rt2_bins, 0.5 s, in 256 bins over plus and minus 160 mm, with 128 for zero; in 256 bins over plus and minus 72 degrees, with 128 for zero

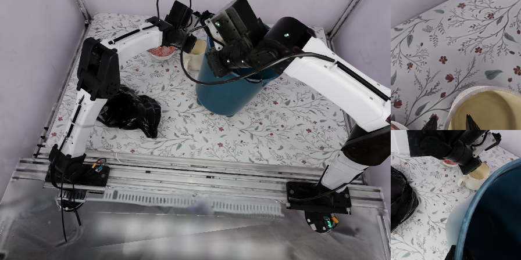R 285 -19 293, 56 39 -73, 62 -78 6, 9. L 555 77 81, 61 -25 -75, -48 -87 -10, 30. Camera -155 4 768, 42 2 -91, 8 -100 2

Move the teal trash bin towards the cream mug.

0 130 154 129 130 124 127 191 125 132 146 126 126 129 174
